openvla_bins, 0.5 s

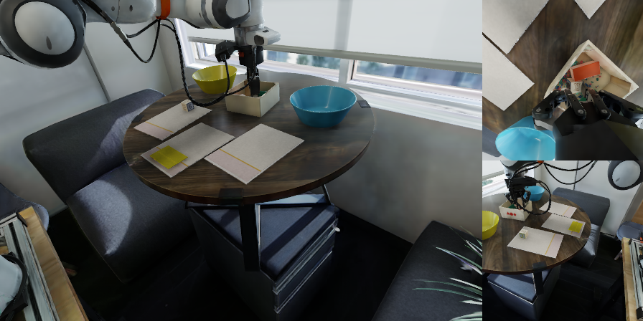R 44 -202 838, 10 81 57, -5 -57 82, 32. Camera 382, -11 -79 -60

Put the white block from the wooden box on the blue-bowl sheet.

124 99 105 137 134 121 0
